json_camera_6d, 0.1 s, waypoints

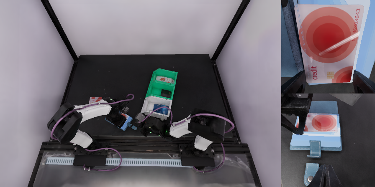R -19 185 953, -72 -8 69, 50 -74 44, 0. L -143 187 981, 4 53 85, 85 42 -31, 56. Camera 965, -2 -51 -86
{"right": {"position": [-0.019, 0.185, 0.953], "rotation": [-0.480, -0.664, -0.573, 0.503, -0.744, 0.440], "gripper": 0.000}, "left": {"position": [-0.143, 0.187, 0.981], "rotation": [0.521, -0.734, 0.436, 0.852, 0.424, -0.307], "gripper": 0.056}}

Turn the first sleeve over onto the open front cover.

{"right": {"position": [-0.019, 0.184, 0.953], "rotation": [-0.480, -0.667, -0.570, 0.514, -0.740, 0.434], "gripper": 0.000}, "left": {"position": [-0.146, 0.179, 0.972], "rotation": [0.525, -0.731, 0.435, 0.812, 0.278, -0.513], "gripper": 0.051}}
